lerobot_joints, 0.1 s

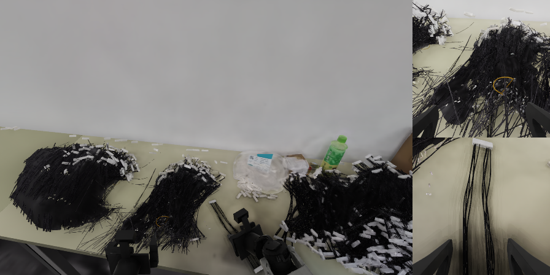R joints 7 -12 19 107 1 -46 14, 520 -45 18, 65 40 -65, 52 -85 0, 55. L joints -31 5 3 -127 5 25 -1, 451 259 124, 95 2 -32, 2 -100 -2, 87. Torso joints -310. Base. Camera 153 59 729, 79 0 -61, 1 -100 0
{"right_j1.pos": 7.4, "right_j2.pos": -11.9, "right_j3.pos": 19.5, "right_j4.pos": 107.3, "right_j5.pos": 1.0, "right_j6.pos": -45.9, "right_j7.pos": 13.9, "right_grip.pos": 61, "left_j1.pos": -30.6, "left_j2.pos": 4.8, "left_j3.pos": 3.5, "left_j4.pos": -126.9, "left_j5.pos": 5.2, "left_j6.pos": 25.3, "left_j7.pos": -1.1, "left_grip.pos": 96, "t1.pos": -310.0, "forward.pos": 0.0, "left.pos": 0.0, "turn_left.pos": 0.0}

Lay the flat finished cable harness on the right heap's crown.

{"right_j1.pos": 7.2, "right_j2.pos": -11.7, "right_j3.pos": 19.6, "right_j4.pos": 106.7, "right_j5.pos": 1.0, "right_j6.pos": -45.6, "right_j7.pos": 13.9, "right_grip.pos": 61, "left_j1.pos": -30.6, "left_j2.pos": 4.8, "left_j3.pos": 3.5, "left_j4.pos": -126.9, "left_j5.pos": 5.2, "left_j6.pos": 25.3, "left_j7.pos": -1.1, "left_grip.pos": 96, "t1.pos": -310.0, "forward.pos": -0.1, "left.pos": 0.0, "turn_left.pos": 0.0}
